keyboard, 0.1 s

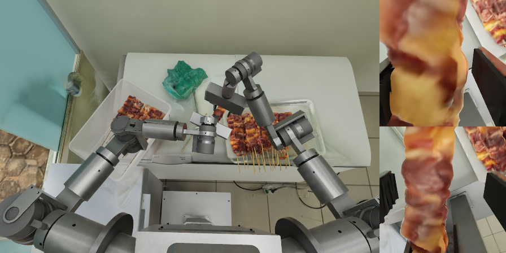R 141 999 415, 0 100 0, 89 0 -46, 61. L 98 1040 347, 12 96 23, 89 -1 -46, 44. Camera 1310, 0 95 32, 100 0 0

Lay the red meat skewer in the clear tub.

R> f1 x1 L> a1 f1 w1 x6
